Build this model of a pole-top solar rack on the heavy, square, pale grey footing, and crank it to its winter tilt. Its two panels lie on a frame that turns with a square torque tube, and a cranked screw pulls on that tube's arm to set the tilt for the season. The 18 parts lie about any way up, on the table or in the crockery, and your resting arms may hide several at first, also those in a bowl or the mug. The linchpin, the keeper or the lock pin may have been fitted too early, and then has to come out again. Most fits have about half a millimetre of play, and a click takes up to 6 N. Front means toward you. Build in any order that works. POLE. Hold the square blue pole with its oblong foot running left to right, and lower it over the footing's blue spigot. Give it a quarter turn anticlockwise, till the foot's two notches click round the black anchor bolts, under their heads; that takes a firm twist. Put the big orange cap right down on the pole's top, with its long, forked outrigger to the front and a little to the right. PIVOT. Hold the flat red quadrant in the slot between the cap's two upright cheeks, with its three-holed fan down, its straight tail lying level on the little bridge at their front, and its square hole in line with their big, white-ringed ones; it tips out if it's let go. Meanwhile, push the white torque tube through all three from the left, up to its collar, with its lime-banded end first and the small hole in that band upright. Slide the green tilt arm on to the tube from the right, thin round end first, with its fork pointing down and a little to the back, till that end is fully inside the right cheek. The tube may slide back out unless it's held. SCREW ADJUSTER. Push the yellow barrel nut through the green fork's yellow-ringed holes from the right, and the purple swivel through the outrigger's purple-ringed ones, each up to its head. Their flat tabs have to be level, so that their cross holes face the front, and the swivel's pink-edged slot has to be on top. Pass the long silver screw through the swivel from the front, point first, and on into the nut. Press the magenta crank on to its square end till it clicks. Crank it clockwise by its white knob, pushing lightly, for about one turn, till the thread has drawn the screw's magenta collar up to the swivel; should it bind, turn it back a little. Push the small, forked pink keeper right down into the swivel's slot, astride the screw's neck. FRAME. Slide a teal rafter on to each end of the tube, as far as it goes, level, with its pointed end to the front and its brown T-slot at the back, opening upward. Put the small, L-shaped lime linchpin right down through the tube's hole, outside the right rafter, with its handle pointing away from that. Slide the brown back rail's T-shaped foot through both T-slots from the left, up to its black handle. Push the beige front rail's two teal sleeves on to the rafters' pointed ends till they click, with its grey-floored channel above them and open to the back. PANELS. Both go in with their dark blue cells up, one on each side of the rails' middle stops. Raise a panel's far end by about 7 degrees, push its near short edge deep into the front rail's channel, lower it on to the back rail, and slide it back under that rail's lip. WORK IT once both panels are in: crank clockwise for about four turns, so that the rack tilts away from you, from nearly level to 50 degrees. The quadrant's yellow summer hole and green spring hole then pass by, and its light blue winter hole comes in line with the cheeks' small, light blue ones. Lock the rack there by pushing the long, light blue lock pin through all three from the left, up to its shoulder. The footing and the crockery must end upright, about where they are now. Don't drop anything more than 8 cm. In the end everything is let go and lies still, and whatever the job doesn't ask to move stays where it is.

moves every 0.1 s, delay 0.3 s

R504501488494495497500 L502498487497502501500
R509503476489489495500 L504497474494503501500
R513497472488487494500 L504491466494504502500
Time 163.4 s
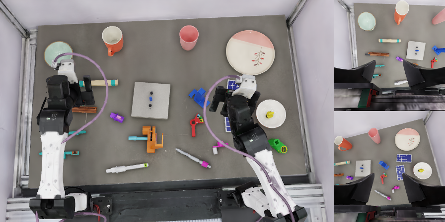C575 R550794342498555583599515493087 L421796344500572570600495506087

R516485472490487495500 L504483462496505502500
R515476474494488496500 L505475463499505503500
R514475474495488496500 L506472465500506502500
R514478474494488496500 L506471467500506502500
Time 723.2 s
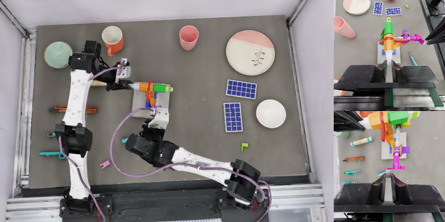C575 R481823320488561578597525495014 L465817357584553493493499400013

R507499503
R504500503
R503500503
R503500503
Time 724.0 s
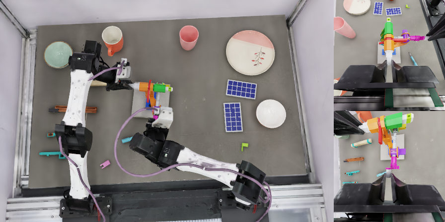C575 R484821320488561578596526495014 L465817357585553494493499400013

R502500501
hold
R502500501
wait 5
R502499501499500499490
R503499502498500499490
R505497503
R508495503
R510496503
R512497503
R512500503
R512503502499499501490
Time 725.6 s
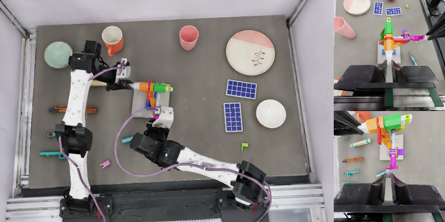C575 R486821321489561578597525494014 L465817357585553494493499400013

R508503503
R505504503
R503505502499499501490
R504506502
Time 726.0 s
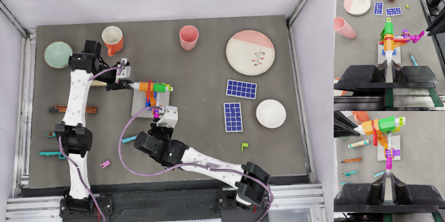C575 R490821321490561578597524493014 L465817357585553494493499400013

R503504502
R501503502
R499502502
R499502502
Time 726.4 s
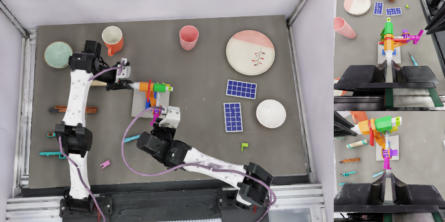C575 R491821321490561578597524493014 L465817357585553494493499400013

R499502502
R499502502
R498502502
R498502502
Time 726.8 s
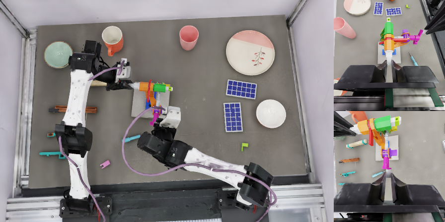C575 R491822321490562578597524494014 L465817357585553494493499400013

R499502502
R499502501
R499502501
R499502501
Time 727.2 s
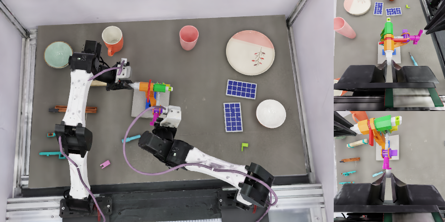C575 R491822321489562578597525494014 L465817357585553494493499400013

R499501501
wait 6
R501503503501500501490
R502505505
R504509505501500502490
R505512505
R505517505
R503519506
R496515505
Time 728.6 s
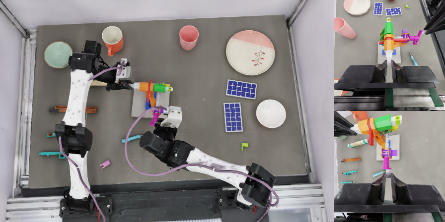C575 R492823321487561578596527495014 L465817357585553494493499400013

R492509504
R491506503
R492502503
R492502502
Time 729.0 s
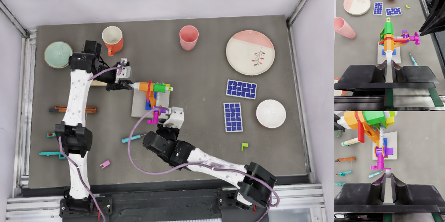C575 R493829321488563577597525494014 L465817357585553494493499400013

R491502502502500501490
R490503502
R490502502
R492499501
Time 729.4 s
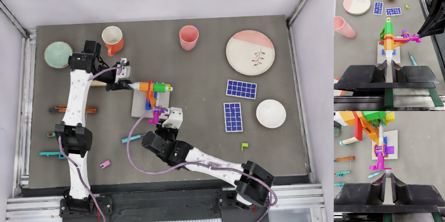C575 R492831322488563577597525494014 L465817357585553494494498400013

R495497501
R496496501
R496496501
R496496501
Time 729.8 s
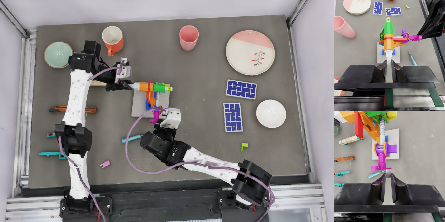C575 R491833322488563577597525495014 L465817357585553494494498400013

R497496501
R497495501
R497495501
R497495501
R497495501
R497495501
R498495501
R498495501
R498495501
R498495501
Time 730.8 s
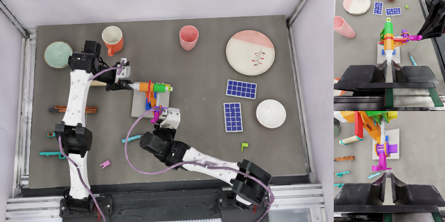C575 R491833322488563577597525495014 L465817357585553493494498400013

R498495501
R499496501
R499496501
R499496501
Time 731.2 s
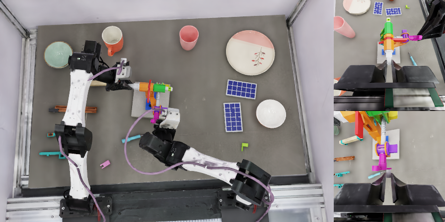C575 R490833322488562577597525495014 L465817357585553493494498400013

R497498502
R494500503502500502490
R491503503
R488504504501500501490
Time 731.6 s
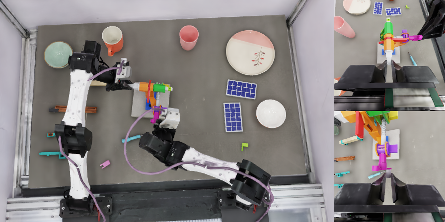C575 R490833322488562577597524495014 L465817357585553493494498400013

R485502504
R484500503
R487498503
R491497502
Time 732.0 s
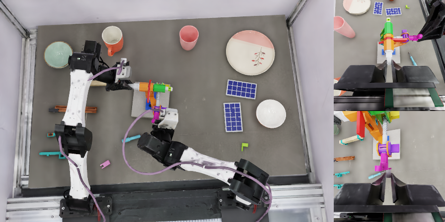C575 R488833322488562578597524496014 L465817357585553493494498400013

R494496502499501498490
R496494502
R496491502500500499490
R496489502
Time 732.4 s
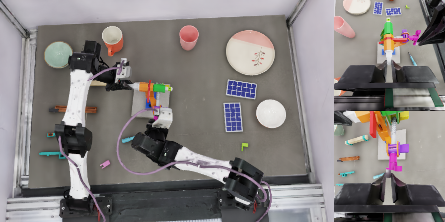C575 R483832322487561578596526496014 L465817357585553493494498400013

R498493502
R499495503
R500500503
R500501503
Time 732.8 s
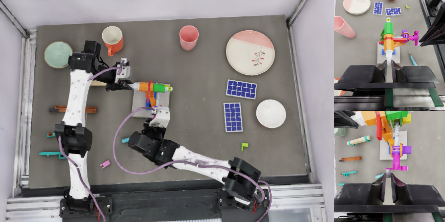C575 R481828322487562578597525496014 L465817357585553493494498400013

R500501503
R500501503
R500501503
R500501502
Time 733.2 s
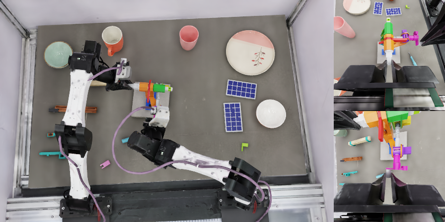C575 R481827322487562578597525496014 L465817357585553493494498400013

R500501503
R500500502
R500501502
R500501502
R500501503
R500500501
R500499500 L500500500
R500499500500500500514
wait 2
R502510492496497497490
R503520483492494495488
R503521482491494494491
R504521483491494495500
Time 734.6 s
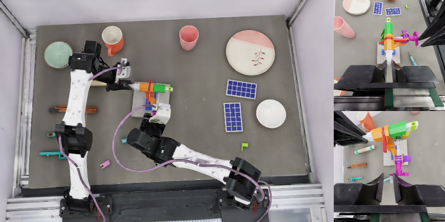C575 R480822327489554583595531492024 L465817357585553493493498400013

R504520485492495495500
R503517487493496496500
R501509491495497498519
R499504494497498499519
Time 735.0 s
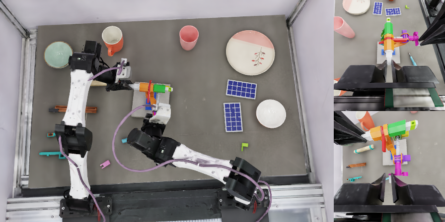C575 R481825326489557581596528493016 L465817357585553493493498400013

R498501497499499500514
R498499499
R498498500
R499498501
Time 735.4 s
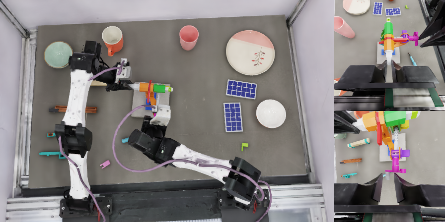C575 R482827324489561578597525494034 L465817357585553493493498400013

R499498502
R499498502
R499498502
R499498502
R499498502
R499498502
R499499502
R499499502
R499498502
R499498502
R499498501
R499498502
R499498502
R499498501
R499498501 L500500500500500500514
R499498501
L500500500500500500520
L500500500500500500509
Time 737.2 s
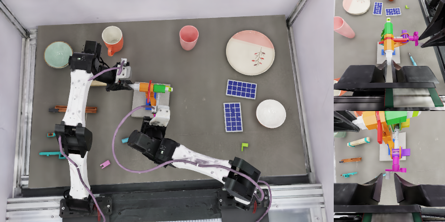C575 R482827323489561578597525495034 L465817357585553493493498400013

L500500500500500500506
hold
hold
hold
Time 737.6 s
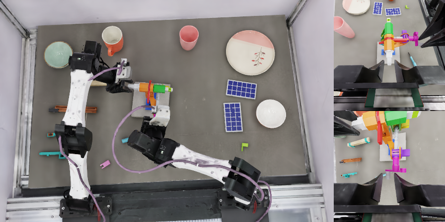C575 R482827323489561578597525495034 L465817357585553493493498400032

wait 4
L493499499
L488499498
L487499498499501500500
L485499498
L484498499
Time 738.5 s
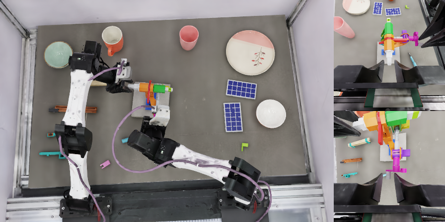C575 R482827323488561578597525495034 L465817357585553493493498400032

L485500501
L487500502
L488500503499500500500
L488500504
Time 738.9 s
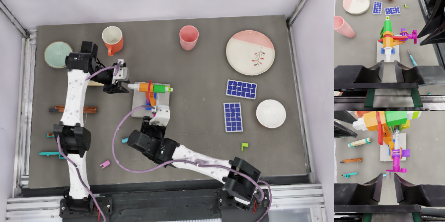C575 R482827323488561578597525495034 L462816356585553493493499400033

L489499503
L491500503
L493499502
L495499501
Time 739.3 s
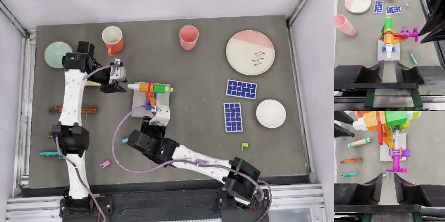C575 R482827323488561578597525495034 L460816357585553495494500400032

L495499501
L495500501
L495500500497501500500
L496502499496501501500
L498504497495502501500
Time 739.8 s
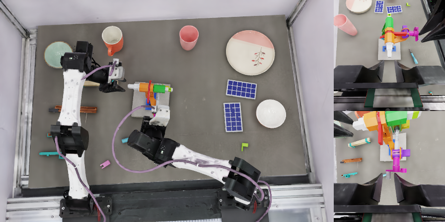C575 R482827323488561578597525495034 L459816358585553496494501400033

L500504496494502501500
L500504496494502501500
L500504495494502501500
L500503495494502501500
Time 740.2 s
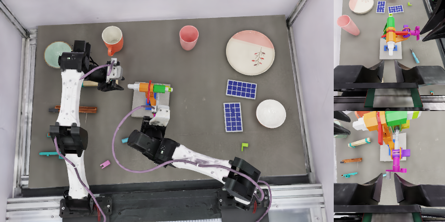C575 R482827323488561578597525495034 L457815359585553498495503400032

L500501495495502501500
L500499495495502501500
L500499495495502501500
L500499495495502501500
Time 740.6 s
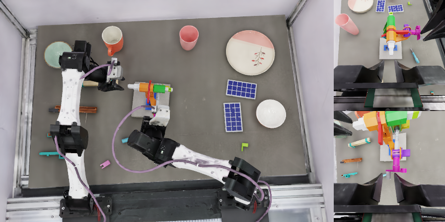C575 R482827323488561578597525495034 L457817359585553497495502400033

R505496492499501498500 L499501501502498500500
R510493484499502497500 L497502508508497501500
R507482478499498498500 L493504497507496503500
R504474473499494501500 L489496495512495506500
R503467482500489506500 L486491494516493510500
R504462492502485511500 L485491496518492513500
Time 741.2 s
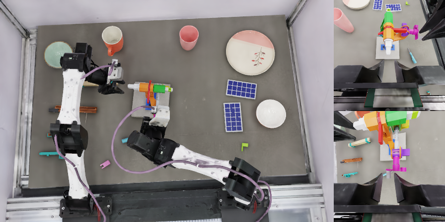C575 R482826321489562578597524495034 L457822354585553491496491401033

R508471497501483511500 L483499495517490516500
R510487498501482509500 L482507495515488518500
R508499499500485505500 L486509504515490516500
R506505498499485504500 L487509505515489517505
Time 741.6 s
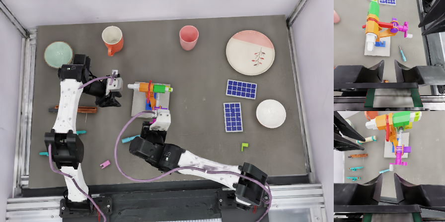C575 R481818317479559578595530503034 L454820342580559492500487401033

R505504496499484504500 L488509503515489518505
R506502496500485505500 L491510500514489517500
R508500497500485506500 L491508498514489518500
R507499496501484507500 L490508499514488518500
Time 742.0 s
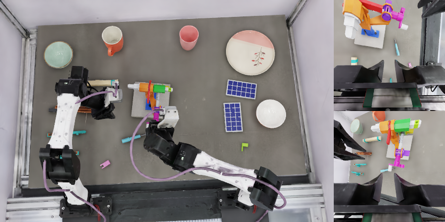C575 R485817318466558574592536514034 L449824330569573496513483402037

R506501496500485506500 L491509504514489516500
R507502496501484506500 L491510502514488517500
R507502495501483507500 L490511501514487518500
R505502494501485506500 L493510506514489515500
